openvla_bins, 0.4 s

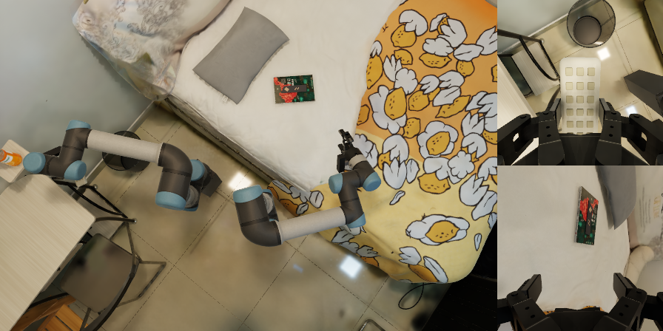R 423 -125 1482, -24 -68 69, -17 -67 -72, 85. L -770 33 1441, 0 16 99, 91 -42 6, 43. Camera 1558, 0 -16 -99

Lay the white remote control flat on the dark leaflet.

128 128 128 128 128 128 254 190 43 135 128 134 169 9
